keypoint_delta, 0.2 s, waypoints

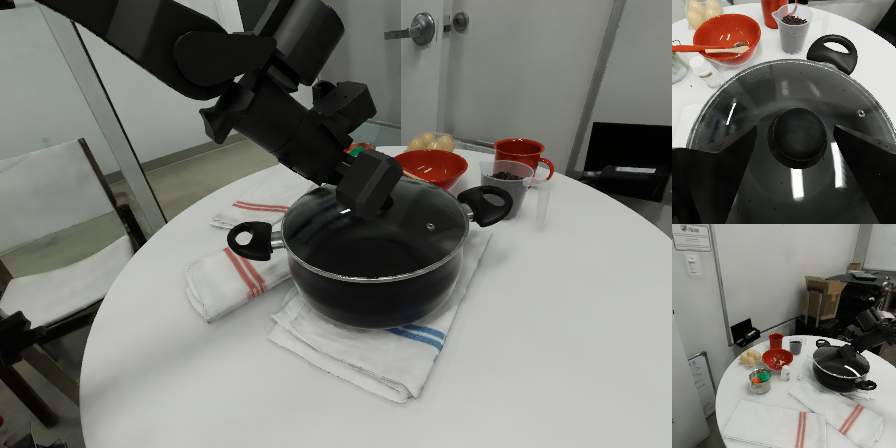R 16 202 376, 56 75 36, 54 0 -84, 72. Camera 351, -6 55 83, 99 11 0

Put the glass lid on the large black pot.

R482462488496502502500501494
